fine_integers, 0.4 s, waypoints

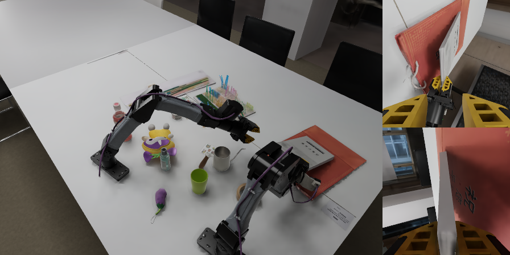R 485 -385 78, 94 -15 -31, -29 12 -95, 11. L 436 -163 164, 60 -62 -50, 51 -17 84, 31. Camera -357 -445 956, 57 45 -69, 62 -78 0
48534,-38475,7774,-12738,16083,-11031,1102,43570,-16299,16375,18365,10290,3120,3108

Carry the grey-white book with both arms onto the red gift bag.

49741,-39333,7120,-13822,17288,-9963,3802,43746,-16540,17585,18138,10188,3132,2960
